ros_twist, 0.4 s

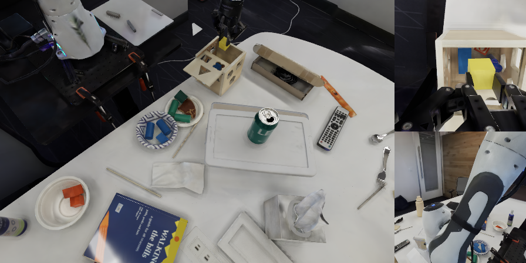R 330 373 181, -2 -2 -100, 100 3 -2, 29. Camera 693 -178 728, -30 34 -89, 74 68 1

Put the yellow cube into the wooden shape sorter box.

twist: {linear: {x: 0.000, y: 0.000, z: -0.062}, angular: {x: 0.00, y: 0.00, z: 0.01}}
gripper: {position: 0.000}
